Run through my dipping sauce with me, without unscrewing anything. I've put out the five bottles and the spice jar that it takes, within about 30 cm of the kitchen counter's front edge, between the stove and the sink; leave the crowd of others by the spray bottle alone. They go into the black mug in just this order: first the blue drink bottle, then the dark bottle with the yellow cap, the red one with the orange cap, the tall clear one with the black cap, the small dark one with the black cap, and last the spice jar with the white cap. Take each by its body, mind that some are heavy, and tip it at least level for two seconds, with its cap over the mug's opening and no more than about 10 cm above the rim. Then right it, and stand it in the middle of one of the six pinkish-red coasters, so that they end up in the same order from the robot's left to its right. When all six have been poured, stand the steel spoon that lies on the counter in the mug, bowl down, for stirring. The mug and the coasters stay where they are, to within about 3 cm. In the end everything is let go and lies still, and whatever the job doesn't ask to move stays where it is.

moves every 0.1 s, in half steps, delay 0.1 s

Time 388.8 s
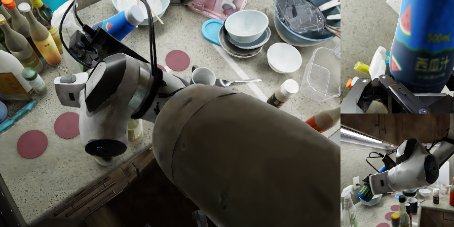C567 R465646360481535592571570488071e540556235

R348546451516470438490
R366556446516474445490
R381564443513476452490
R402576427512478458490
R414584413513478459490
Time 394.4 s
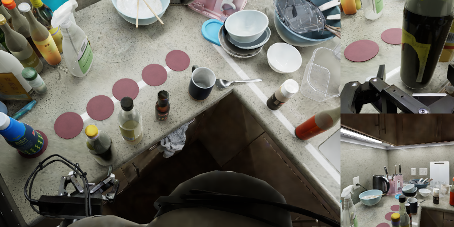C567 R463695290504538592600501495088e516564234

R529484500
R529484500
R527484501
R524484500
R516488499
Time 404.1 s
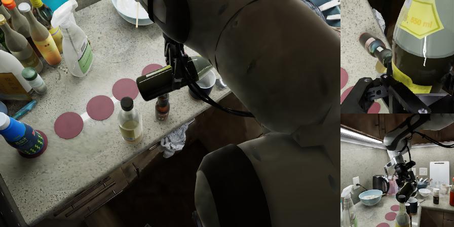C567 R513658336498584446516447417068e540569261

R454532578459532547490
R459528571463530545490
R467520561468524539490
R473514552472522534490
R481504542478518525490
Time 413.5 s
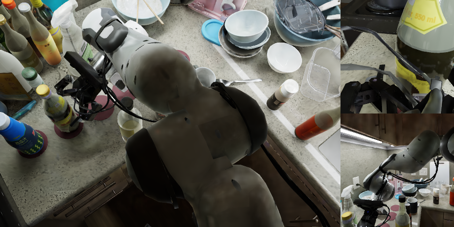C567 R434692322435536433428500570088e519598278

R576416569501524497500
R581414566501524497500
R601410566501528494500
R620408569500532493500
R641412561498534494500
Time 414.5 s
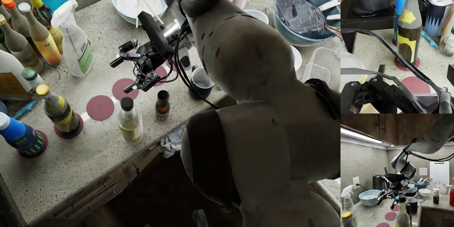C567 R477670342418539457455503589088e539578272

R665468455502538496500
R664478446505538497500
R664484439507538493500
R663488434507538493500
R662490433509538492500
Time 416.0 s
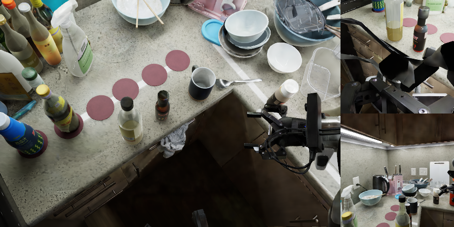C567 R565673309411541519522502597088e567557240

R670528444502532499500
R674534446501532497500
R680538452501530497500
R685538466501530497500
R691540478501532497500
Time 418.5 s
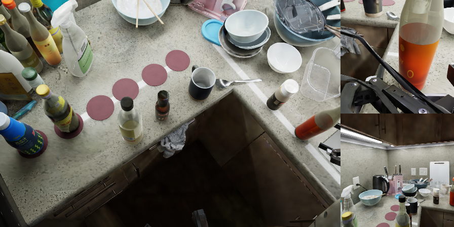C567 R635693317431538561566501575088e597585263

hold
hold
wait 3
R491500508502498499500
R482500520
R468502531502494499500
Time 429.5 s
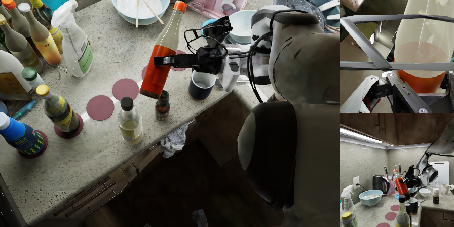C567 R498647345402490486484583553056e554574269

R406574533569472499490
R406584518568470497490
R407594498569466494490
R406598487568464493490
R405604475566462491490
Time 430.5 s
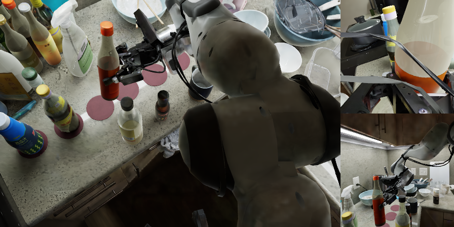C567 R463670344413521456460522589056e537586278

R447586461540472495490
R461576464533476495490
R478574474522482497490
R489574481515488497490
R499578484506492498490
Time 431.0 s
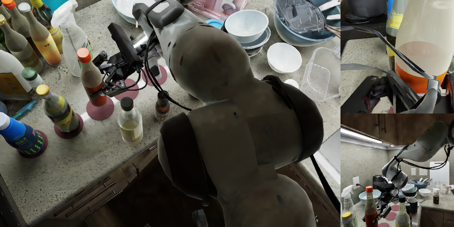C567 R453680339419533452450503587056e531588277

R503582486503494498490
R503576486
R501568487502496499490
R497550488
R495536489
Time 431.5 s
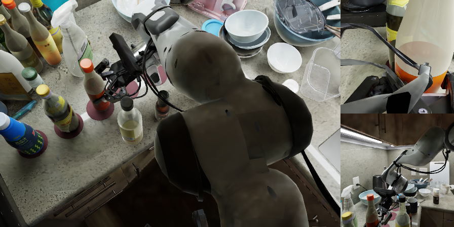C567 R454689339419536453450502587056e529591279

R495526489
R496524491
R496522491
R495518493
R496510498
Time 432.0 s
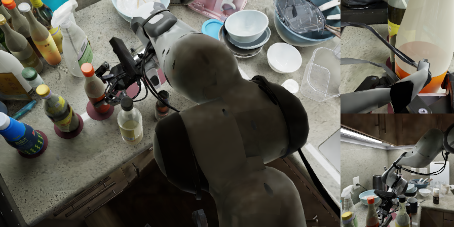C567 R454692337420535452449502586056e529592279

R497506499
R497506499
R498506501
R498506501
R498506501
R500506500
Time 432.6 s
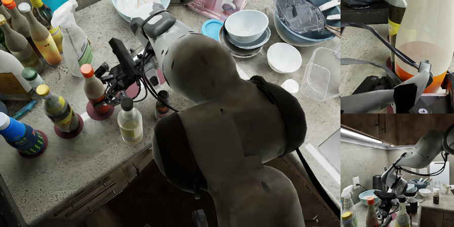C567 R453692337420535452449501586056e529593280

R500506500
R500506500
R500506500
R500506500
R500504500500500500524
R501504502500500500524
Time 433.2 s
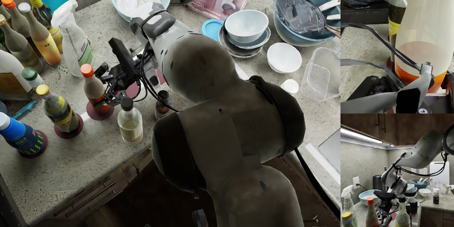C567 R453692337420535451448501586056e528593280

R508500504500502500524
R516492509499504498518
R538472520500510500509
R557454531500514500500
R574432534498520501500
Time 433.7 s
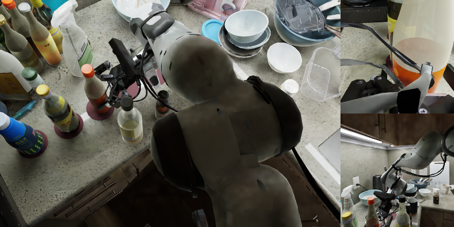C567 R454694339420536452449501586080e529593280

R583414533497522502500
R588396522496526501500
R590386511496526501500
R593382497494528499500
R596382485495530496500
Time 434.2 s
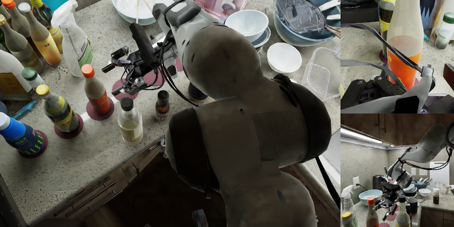C567 R467683348416538462459499591080e534587277

R606394467496534498500
R614404451498536497500
R613424428499540498509
R609436408500542500509
R590452387501542502507
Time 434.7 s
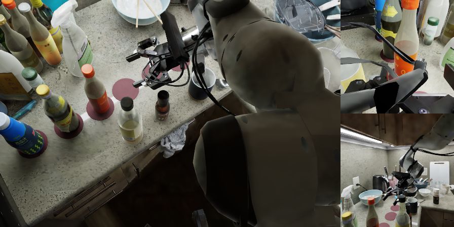C567 R485669347411540477475499597085e542572265

R575462372503542505500
R553478350505546507500
R537488334506548508500
R523504332503550508500
R515514335503548508500
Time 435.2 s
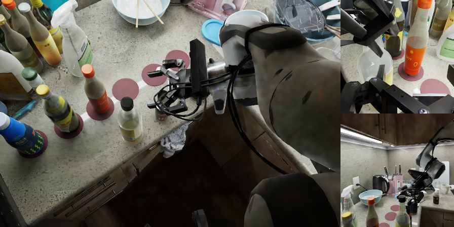C567 R496667331408538501500497600088e549558245

R508530359499544506500
R504542381498540504500
R500560415496540501500
R498574441496540498500
R494580463495540496500
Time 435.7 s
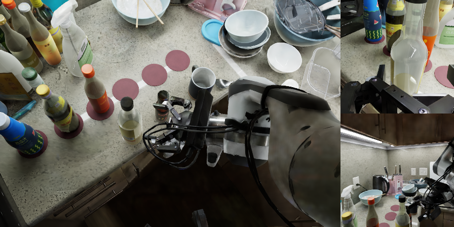C567 R496675314410534527528498596088e553553231

R489586476494538495500
R489578483494532495500
R490572485494528495500
R497554485494520495500
R500538483497514495500
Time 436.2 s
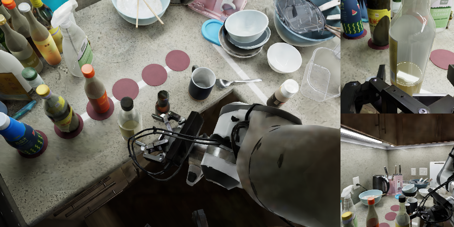C567 R493688314418535546549500587088e548555237

R505522482497508495500
R505510482
R505504482
R505502482
R505502482
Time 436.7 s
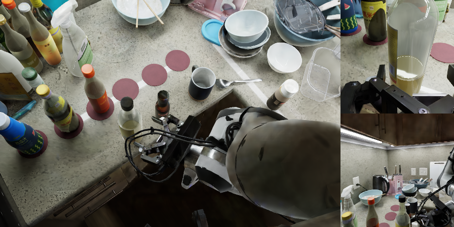C567 R493691314421536549553500585088e546556240

R504502481
R505500482
R506498484
R507494488
R505490494
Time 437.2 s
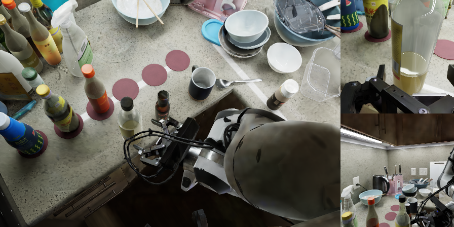C567 R493693312421539548553500585088e546556239

R506488498
R504490499
R504494502
hold
hold
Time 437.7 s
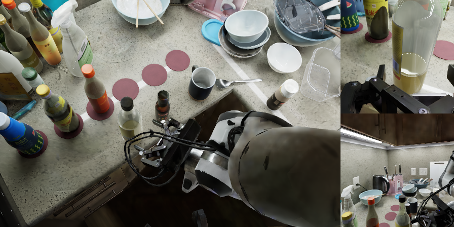C567 R494691312422538549553500585088e547555237

hold
R497504499
R497504499
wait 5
R488508508500504500500
R476512514500508500500
R459514525500514500500
R443516534500518500500
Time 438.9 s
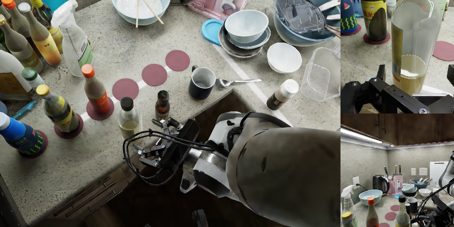C567 R493691313423537552556500583088e546556238

R441516538499516498500
R443516537499512498500
R458514534499510498500
R470514530499508498500
R480514524499504496460
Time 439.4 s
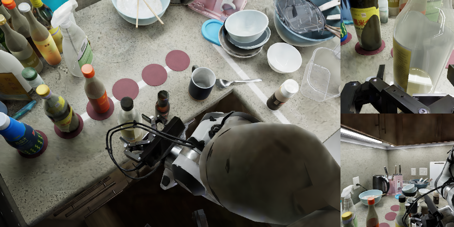C567 R484692318428536559563501577088e542557240

R484512518499502496460
R487510513501502497460
R490508510499502498460
R490508507499502498460
R492508506499500498460
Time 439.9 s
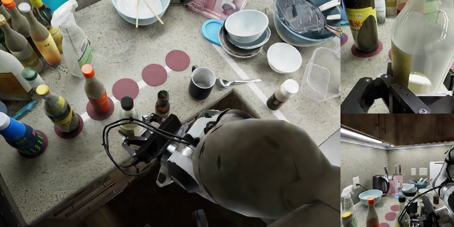C567 R483692320429537560565501576067e540558241

R492494503499500498460
R494482502
R494460502499498498490
R493440500500496500490
R491424501
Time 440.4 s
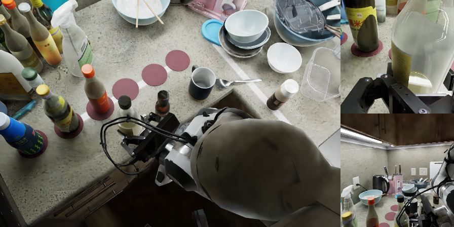C567 R482692320430539559564500577067e540557240

R488408503502494506490
R487410502503494508490
R488418501503494508490
R490434500503496508490
R491448497503496508490
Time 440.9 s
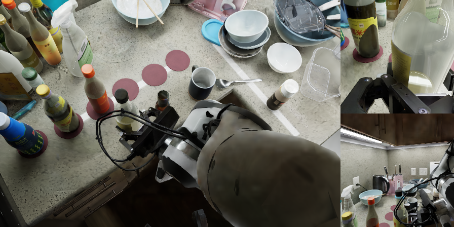C567 R482685321430540558563499577067e543555234

R492456496500496507490
R494462495500496507490
R492462496500496507490
R492460496503496508490
R493462497503498508490
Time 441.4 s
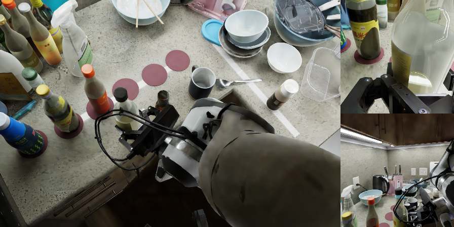C567 R481683321429540558563499578067e544554232

R498470497
R501482494
R502494496
hold
R501506502
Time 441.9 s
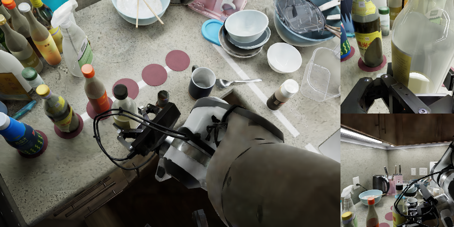C567 R480678320427537557562500578067e547553228

R501506504
R501504504
R499504506
R499504506
R498504504
R498504504
R498504504
R496496508504498499490
R496486512507496500490
R496462527517492500490
R495442539526488499490
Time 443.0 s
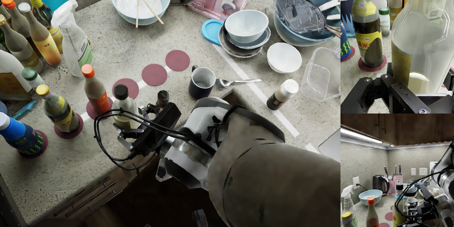C567 R480678320426536557561500579067e547553228

R507426563539484500490
R516416581547482502490
R536414602557480502490
R547420618563480503490
R553436624566478501490
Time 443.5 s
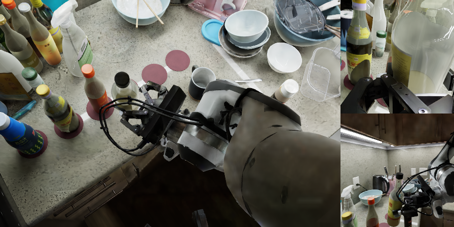C567 R481664332419520555552481583067e549554231

R553452626566478501490
R550466623567478498490
R546472621567476495490
R544480618566474494490
R546484617568474493490
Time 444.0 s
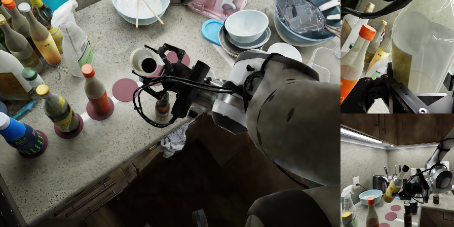C567 R490652350412499548542451576067e548558244

R547492611568472493490
R549498607566472491490
R550508601566470491490
R549512597566470491490
R549518590566468491490
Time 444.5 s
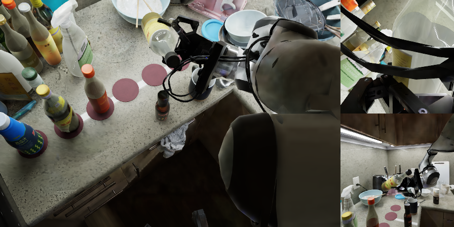C567 R500647369404489527525419553067e548571266

R549524585567468488490
R549528578566468486490
R550530573566466486490
R547536565566466486490
R543542560566466486490
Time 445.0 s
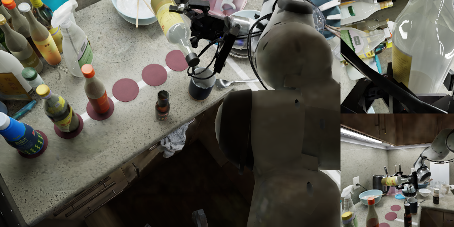C567 R509650382400493505508403521067e552589282

R537550550563468486490
R531554542560470488490
R526552531550474492490
R520546523544478497490
R517536515533484499490
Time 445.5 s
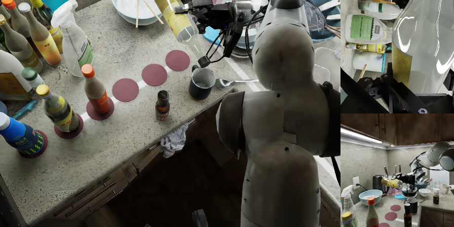C567 R514658389401505488496401489067e557607290

R517524510527488501490
R516512509519492504490
R516500506513494505490
R516496506510496508490
R515494504507498507490
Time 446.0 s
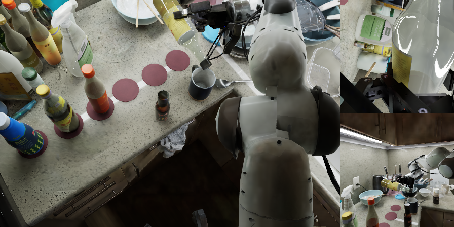C567 R514663390402510483494403478067e559616293

R515494504507498507490
R512496504506500508490
R508496504505500507490
R501494504502502506490
R496494505
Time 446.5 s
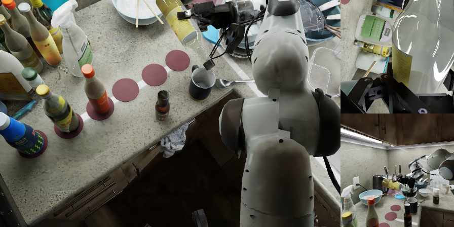C567 R517663390402509482496403475067e561618293

R493494505
R495494503
R497496502
hold
hold
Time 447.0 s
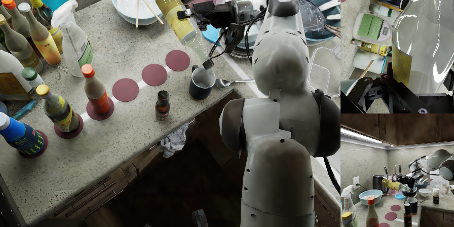C567 R516662390402507482497403474067e561619293

hold
hold
hold
hold
hold
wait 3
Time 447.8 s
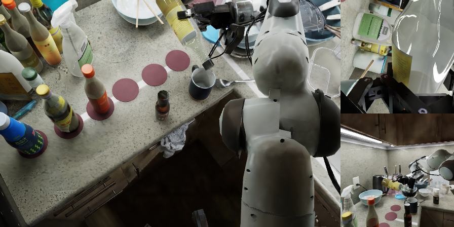C567 R516663390402507483498403475067e561619293

R498496501
R498496501
hold
hold
hold
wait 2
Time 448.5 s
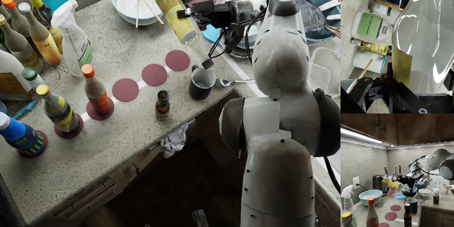C567 R516662390402507483498403475067e561618293

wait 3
R496502498498498497490
R494502495494498495490
R487502487485494489490
R481502479478492481490
R472502463465488470490
R466502453456486464490
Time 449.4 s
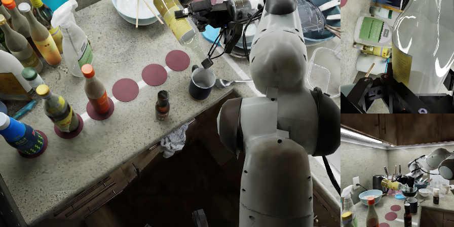C567 R514662389402510481493402482067e559616293

R460502442450488459490
R457502437446488457490
R459510433442492455490
R460516435441494456490
R462524437441496456490
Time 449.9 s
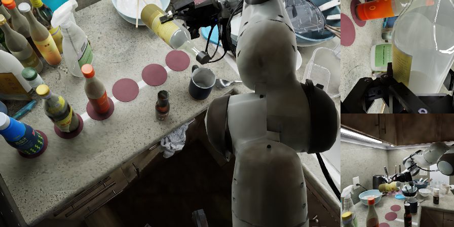C567 R506663381408525470472404508067e552610291

R460528438441498456490
R459534441440500454490
R456536443440502454490
R453540445440504454490
R451542449440506454490
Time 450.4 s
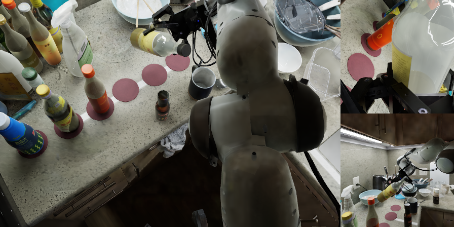C567 R496668370417534456447427543067e543606289

R447544451440508454490
R448544453441508453490
R447548454442508455490
R448550456442510455490
R451554461447510458490
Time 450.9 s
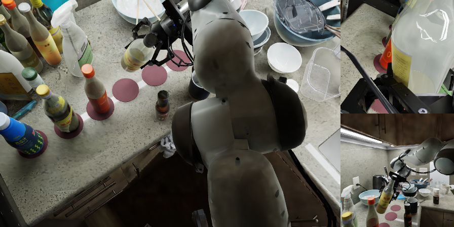C567 R484674361423537447436463567067e536606288

R457556466452508462490
R466552472461506468490
R475546478468506474490
R485546486478504481490
R494548492485504489490
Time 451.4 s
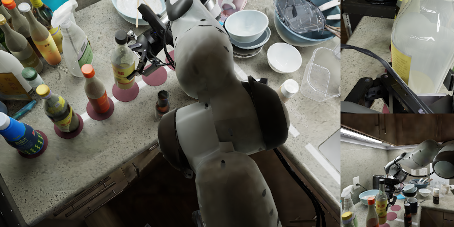C567 R475681356427537443437494577067e530608287

R501554494490502492490
R503558498494502495490
R503554498495502496490
R502548499
R502532499
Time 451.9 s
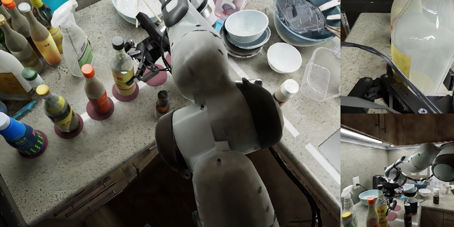C567 R475689355426538444440500580067e529611288

R500520500
R500512500
R500508500
R500508500
R500508500
R500508500
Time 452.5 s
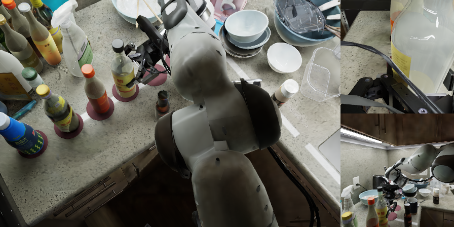C567 R475691355426538444440501580067e529612288

R501508502
R504508502
R504508502
R504508502
R503508501
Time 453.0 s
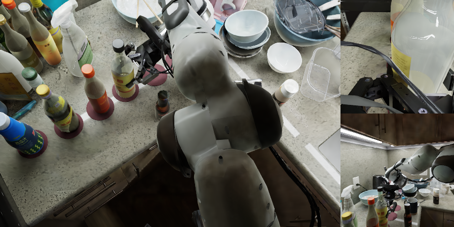C567 R474691355426537443439500579067e530612289

R503508501
R503508501
R503508501
R503508501
R503508501
